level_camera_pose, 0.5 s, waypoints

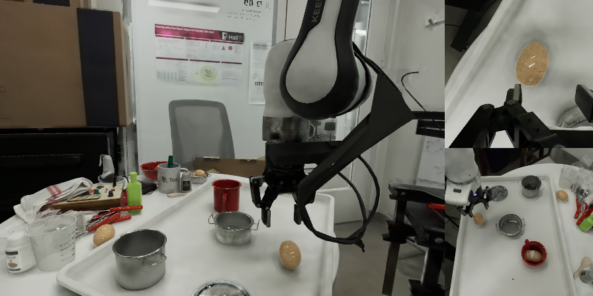R 126 237 466, 2 100 -2, -99 2 -17, 62. Camera 331, 0 18 98, 100 -1 0
R531559367502600498401502483062

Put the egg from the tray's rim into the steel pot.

R535558364500600500400500497062
